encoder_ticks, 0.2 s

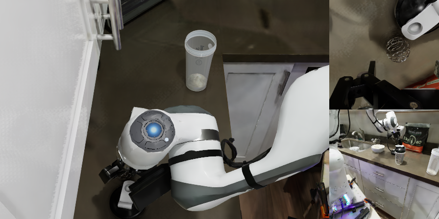R joints 1 14 9 -111 -27 138 63, 674 63 100, 30 -22 -93, 57 82 -1, 87. Camera 448 437 906, 19 -56 -80, -95 -32 0
2060,2212,2146,789,1736,3621,2770,87

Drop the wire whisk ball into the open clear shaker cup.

2064,2224,2143,803,1733,3616,2772,88
